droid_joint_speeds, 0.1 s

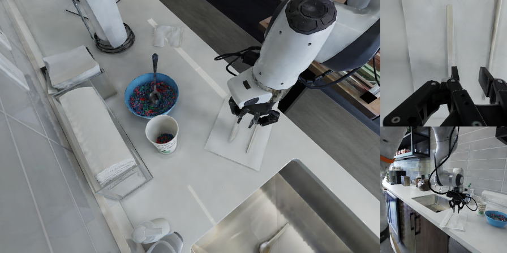R joints -13 26 21 -125 -20 149 -7, 549 82 226, 1 -2 -100, -50 87 -3, 32. Camera 837 218 739, -24 -37 -90, -83 55 0

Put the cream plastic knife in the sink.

[-0.10, -0.02, 0.01, -0.03, 0.03, -0.03, -0.17, 0.64]
